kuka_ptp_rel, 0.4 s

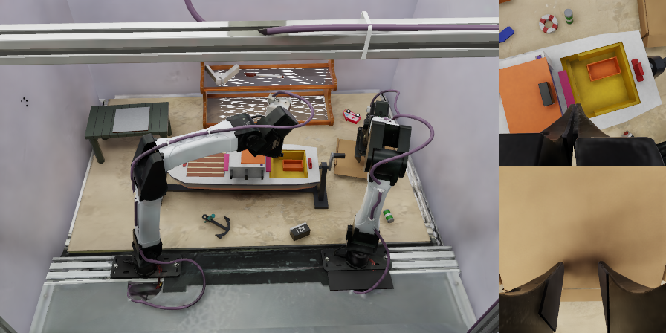R joints -15 98 61 -25 -1 -1, 362 -403 51, 46 -12 -88, -24 -97 0, 40. L joints -68 101 99 -48 -37 -36, 248 -70 239, 75 -25 -62, -31 -95 1, 0. Camera -638 29 1172, 66 -2 -75, -4 -100 0

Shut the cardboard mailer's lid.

R: PTP_REL {A1 0.12, A2 -1.93, A3 4.42, A4 -6.70, A5 0.12, A6 -0.38}
R: GRIP(39.7)
